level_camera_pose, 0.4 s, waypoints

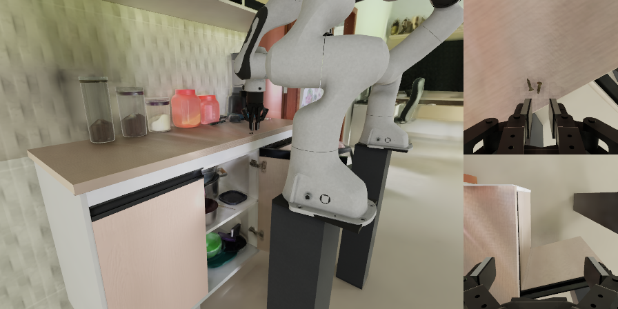R 447 -80 1371, -2 100 0, 76 2 -65, 85. L 103 197 1108, 0 100 -1, 94 1 33, 18. Camera 603, 0 29 96, 100 0 0
R612480593498600500576502435085 L526549527500600499594501533018

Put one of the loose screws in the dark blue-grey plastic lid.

L527554526500600501594500534018
